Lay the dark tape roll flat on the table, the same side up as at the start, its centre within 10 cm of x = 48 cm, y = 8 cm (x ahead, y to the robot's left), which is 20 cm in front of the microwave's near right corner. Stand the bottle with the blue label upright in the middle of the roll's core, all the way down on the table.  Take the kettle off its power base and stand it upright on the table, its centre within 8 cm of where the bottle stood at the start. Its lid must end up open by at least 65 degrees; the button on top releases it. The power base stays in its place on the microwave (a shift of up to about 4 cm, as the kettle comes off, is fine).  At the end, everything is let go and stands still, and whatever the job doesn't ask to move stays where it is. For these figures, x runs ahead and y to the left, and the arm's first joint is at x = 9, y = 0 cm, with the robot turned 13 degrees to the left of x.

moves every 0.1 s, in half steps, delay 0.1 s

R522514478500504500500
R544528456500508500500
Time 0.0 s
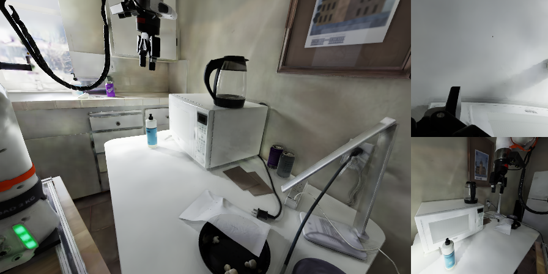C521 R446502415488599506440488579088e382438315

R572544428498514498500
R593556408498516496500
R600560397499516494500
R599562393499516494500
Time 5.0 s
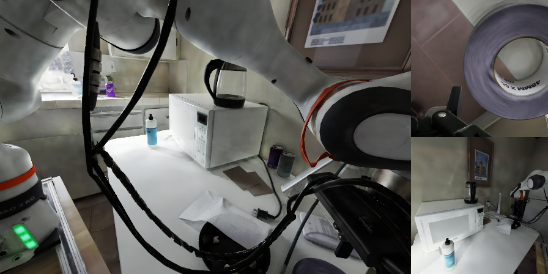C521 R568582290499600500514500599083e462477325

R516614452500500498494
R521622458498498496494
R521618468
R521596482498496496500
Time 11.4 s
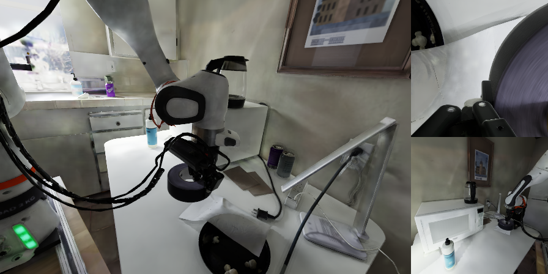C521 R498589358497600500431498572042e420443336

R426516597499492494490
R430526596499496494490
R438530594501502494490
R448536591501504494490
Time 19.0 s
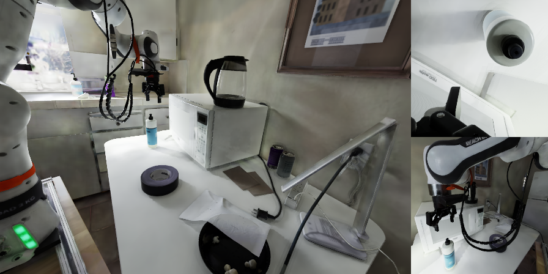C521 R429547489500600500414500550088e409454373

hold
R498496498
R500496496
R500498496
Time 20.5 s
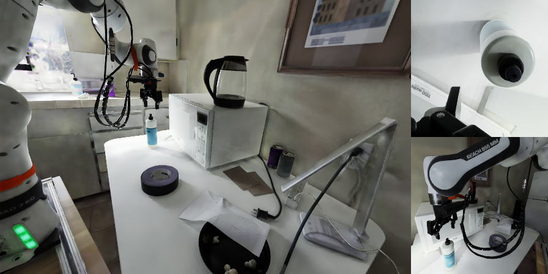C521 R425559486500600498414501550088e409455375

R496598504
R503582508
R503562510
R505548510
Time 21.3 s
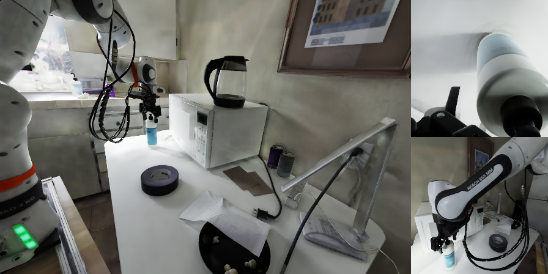C521 R424576486500600498413501550088e411459379

R503514510
R503512508
R503510506
R500508504
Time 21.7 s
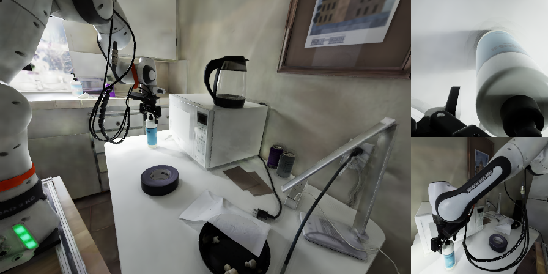C521 R424577487500600500414500550088e411460379

R500504502500500500460
R500502500500500500460
R500498500500500500460
R500498500500500500460
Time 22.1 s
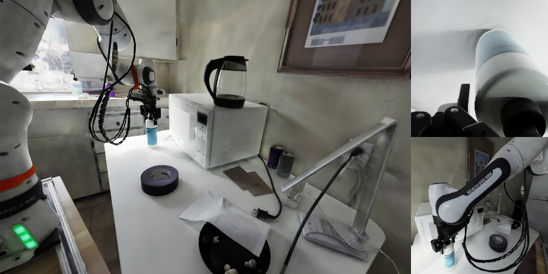C521 R424578487500600500414500550064e411460379

R500498500500500500460
R500500500500500500460
R500500500500500500460
R500500500500500500460
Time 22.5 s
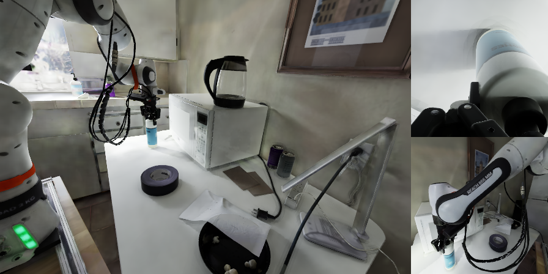C521 R424577487500600500414500550059e411460379

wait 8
R500464500
R500430500
R505392486
R509362469498502502490
R521380422496506502490
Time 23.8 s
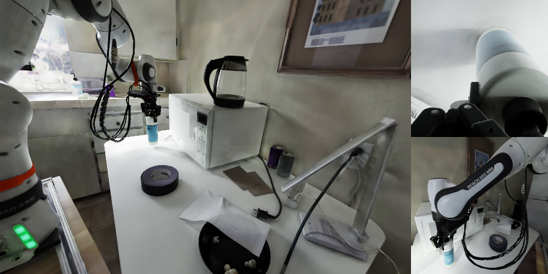C521 R426569487502600501414501551059e410457376

R532410381496510504490
R541452346497512506490
R545480326497512506490
R547490319499512506490
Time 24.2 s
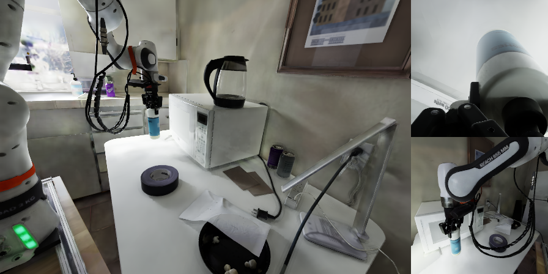C521 R433559472502600499418502557059e407448364

R545492324502512504490
R541490326504512504490
R538488328504512504490
R538486330504512504490
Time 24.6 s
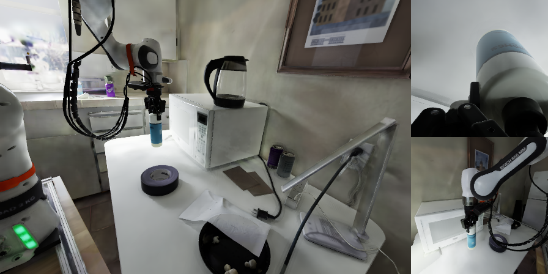C521 R443560448501600498423502564059e403441349

R538486332504512502490
R538486336506512501490
R538486338506512501490
R539488340506512501490
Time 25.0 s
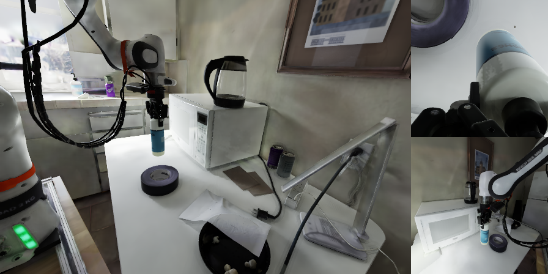C521 R451560425501600497429503570059e398438335

R539488342506510501490
R536488356508510501490
R533488371508508501490
R519488414506504499490
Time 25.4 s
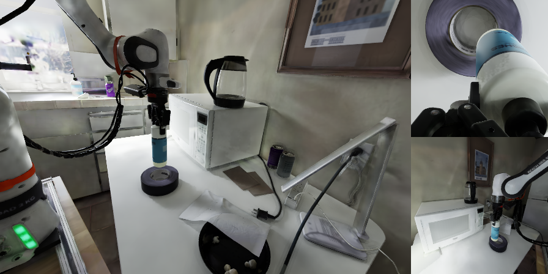C521 R459560402500600498435501576059e392437324

R506488453
R497490484
R496492496504494498490
R498492498502494498490
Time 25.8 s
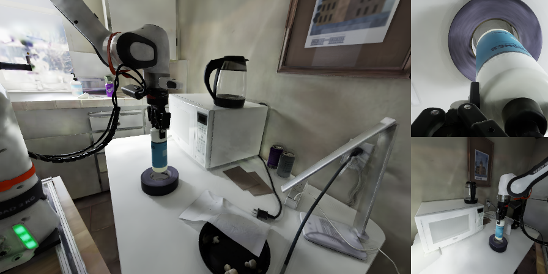C521 R459559397500600499436501577059e388437320

R498494498
R498494498
R500496498
hold
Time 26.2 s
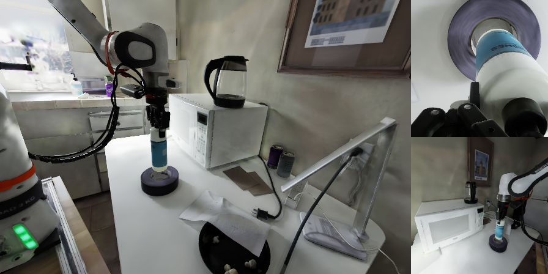C521 R459558397501600500434501576059e387437319

hold
hold
hold
hold
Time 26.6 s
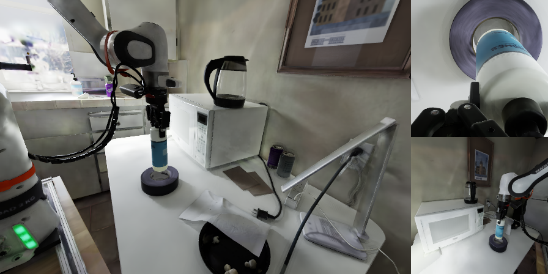C521 R459558396501600499434501575059e387437319

hold
R498512500
R498526500
R498536500
R500544500502500502490
R502552502
R504558504
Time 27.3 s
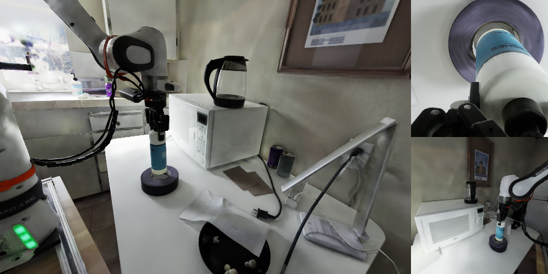C521 R458563395501600500434501575059e388437320

R506560505
R506560505
R506554505
R506548505
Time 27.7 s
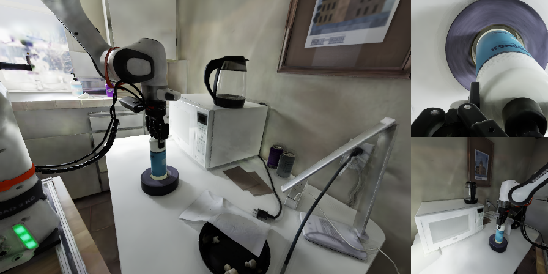C521 R458570395501600500434500575059e392437324

R504540506
R504534506
R504530506
R504526506
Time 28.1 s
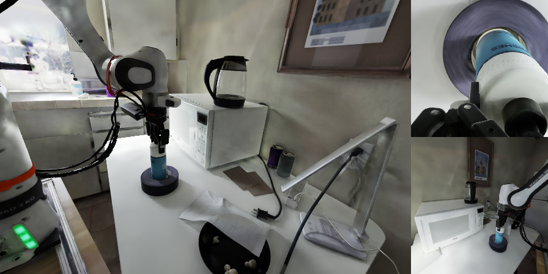C521 R458575395500600500434500575059e395437327

R504522506
R504520506
R504516504
R504514504
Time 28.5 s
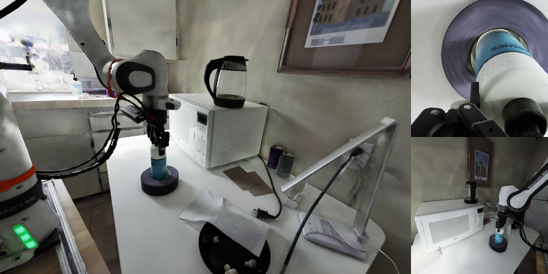C521 R459577396500600500434500575059e396437328

R504510504
R504510504
R504508504
R504508504
R504508504
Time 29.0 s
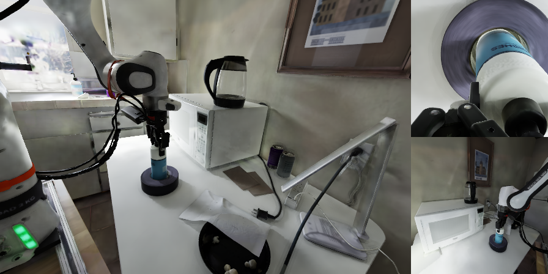C521 R459577396500600500434500575059e397437329

R504506502
R504504502
R502504502
R502504502
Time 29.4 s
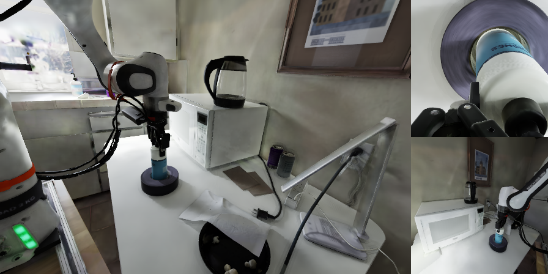C521 R459578396500600501434500576059e397437329

hold
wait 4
R496502500
R496502500
R496502500498500502529
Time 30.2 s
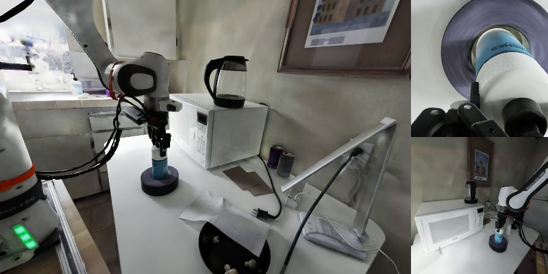C521 R460578396500600501435500576059e398437330

R496502500498500502529
R496502500498500502529
R498500500500500500521
R500492502500500500511
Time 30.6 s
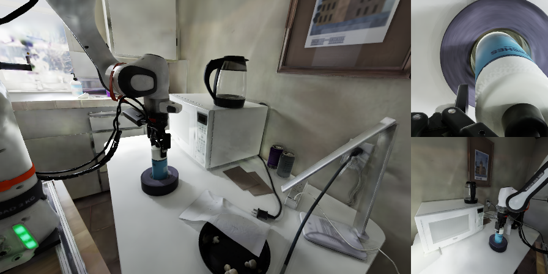C521 R459579396499600500434500575087e398437331

R500494500
R500494500
R500494500
R500494498
R498494498
R498496498
R498496498
R498496498
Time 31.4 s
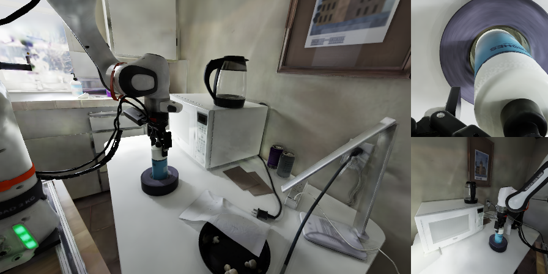C521 R459579396499600500434500575088e398437330

R498462498
R498428498
R500390500
R498364500
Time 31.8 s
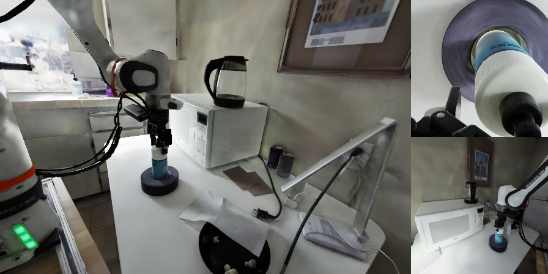C521 R460572396498600499434500575088e395437327

R505352510505502494500
R510352519505506492500
R525360538507510489500
R537370555507516487500
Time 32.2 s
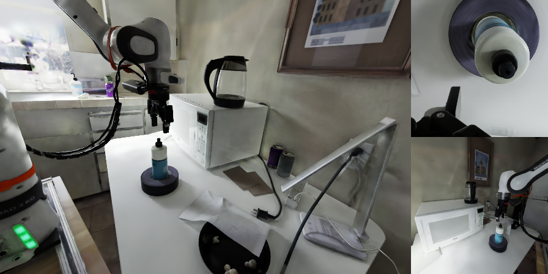C521 R462550399501600502435499576088e386437318

R548378572507520485500
R555386580507522483500
R559388583505524484500
R565392583504524482500
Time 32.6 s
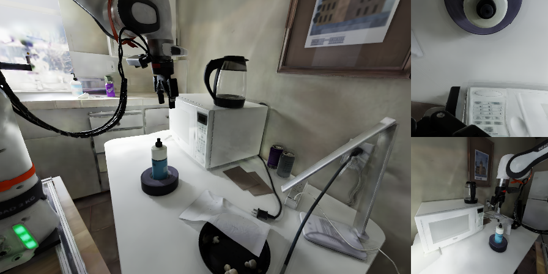C521 R467529410509599508442499581088e384438317

R573394582502524482500
R579394584500524482500
R581394583500524482500
R584394587502524482500
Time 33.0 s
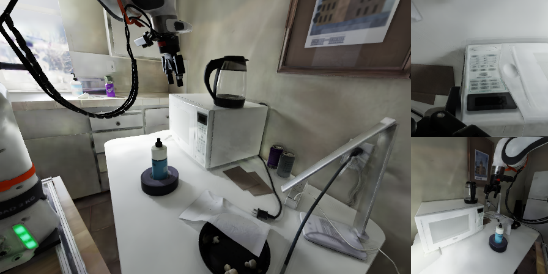C521 R475511421518598511450499587088e387437321

R584394589502526482500
R582394589502526482500
R582394591502526482500
R582392593504524482500
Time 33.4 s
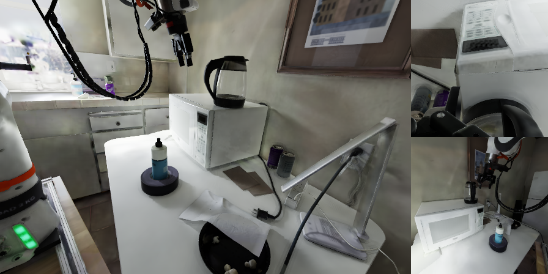C521 R484493432528595513459500591088e393437329

R588394595505524484500
R596396594505524484500
R616408586503520488500
R633422581501516492500
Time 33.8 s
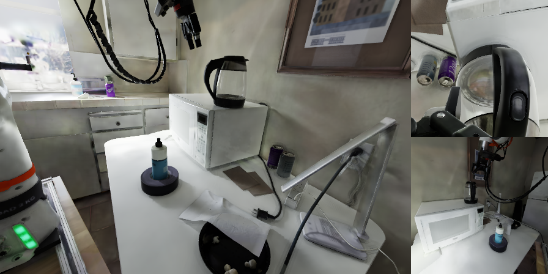C521 R494475443537592513467500595088e402439339

R642442570502512496500
R644456564500508498500
R611478549
R577494538
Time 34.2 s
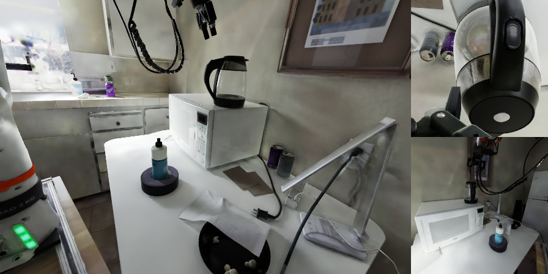C521 R509466450538592512472499596088e414444350

R546502526
R529502516
R521500510
R517502509
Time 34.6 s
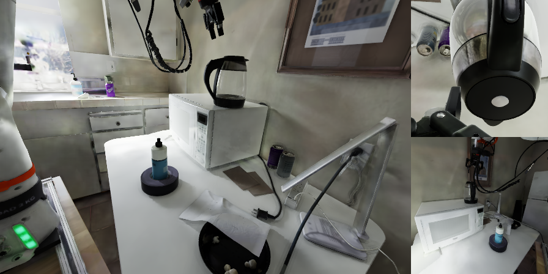C521 R513465452538592512472499596088e419448356

R515506509
R511508507
R508508503
R504504500
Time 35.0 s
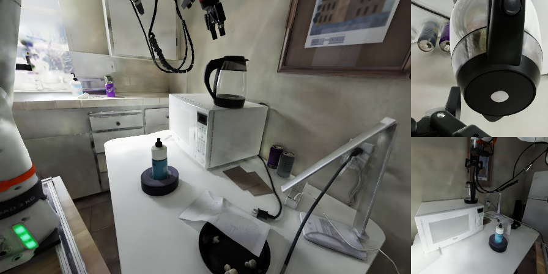C521 R515466453539592511472500596088e421449358

hold
R498496496
R498496496
hold
